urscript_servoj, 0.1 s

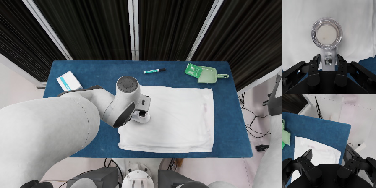R joints -91 -34 51 -139 28 114 -26, 350 -495 305, 0 0 -100, -97 -24 0, 85. L joints -18 9 -8 -147 4 155 26, 401 51 83, -1 2 -100, -98 19 1, 41. Camera 189 -5 858, 38 1 -93, 5 -100 1
servoj([-1.5894, -0.5897, 0.8824, -2.4311, 0.4855, 1.9820, -0.4559]) # right
rq_move(1) # right
servoj([-0.3196, 0.1492, -0.1361, -2.5636, 0.0674, 2.6967, 0.4612]) # left
rq_move(133) # left

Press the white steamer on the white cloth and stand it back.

rq_move(0) # right
servoj([-0.3312, 0.2050, -0.1380, -2.5509, 0.0780, 2.7516, 0.4325]) # left
rq_move(253) # left
